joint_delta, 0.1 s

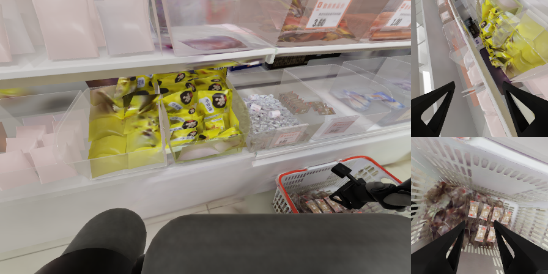R joints -40 84 -83 -88 53 3 -12, 325 -459 216, 36 9 -93, 48 -87 10, 56. L joints 48 38 110 -119 57 -74 -83, 188 353 692, 86 -50 -10, 15 44 -89, 89. Torso joints 91. Base. Camera 65 59 813, 70 0 -72, 0 -100 0

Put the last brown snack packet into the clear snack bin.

R568430537578545492506501 B500500500
